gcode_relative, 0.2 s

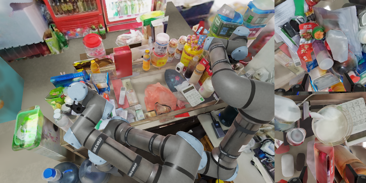R 624 -478 215, -2 8 -100, -30 95 8, 66. L 296 341 295, 44 16 -88, 15 96 25, 61. Camera -151 43 1097, 52 2 -85, 6 -100 1

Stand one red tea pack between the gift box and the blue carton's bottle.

T1 G91 G1 X0.4 Y0.5 Z-6.0 A0.0 B0.0 C0.0 S66.2
